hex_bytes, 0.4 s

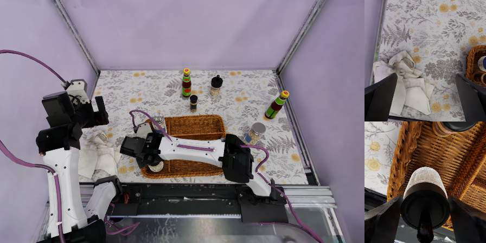R -140 751 263, -19 88 43, 91 0 41, 66. L -343 578 369, -10 58 81, 99 1 11, 85. Camera 855, -2 86 50, 100 2 0

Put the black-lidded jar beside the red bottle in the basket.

8007F87FD804800804790800800800800800800009
